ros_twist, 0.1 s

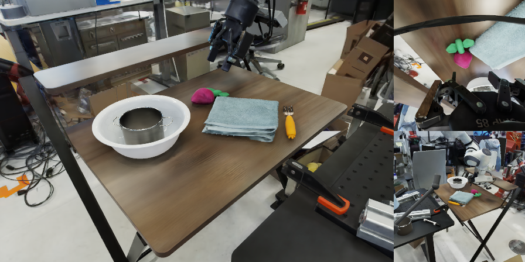R 678 -8 112, 12 46 -88, -96 27 1, 76. Camera 206 452 368, 63 -51 -58, -65 -76 -3

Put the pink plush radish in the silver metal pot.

twist: {linear: {x: 0.001, y: 0.005, z: 0.002}, angular: {x: 0.00, y: 0.00, z: 0.00}}
gripper: {position: 0.075}
